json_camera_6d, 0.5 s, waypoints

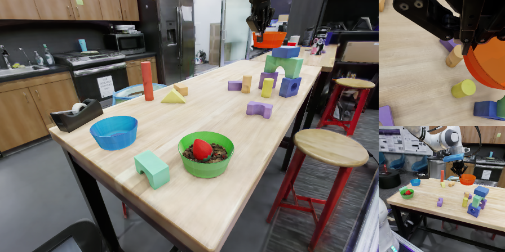R 254 -314 654, 20 76 61, 75 -53 40, 3. Camera 276, -2 -88 -48
{"arm": {"position": [0.254, -0.314, 0.654], "rotation": [-0.629, -0.379, 0.678, 0.750, -0.525, 0.402], "gripper": 0.003}}

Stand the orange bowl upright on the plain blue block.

{"arm": {"position": [0.337, -0.376, 0.669], "rotation": [-0.667, -0.349, 0.658, 0.719, -0.532, 0.447], "gripper": 0.000}}
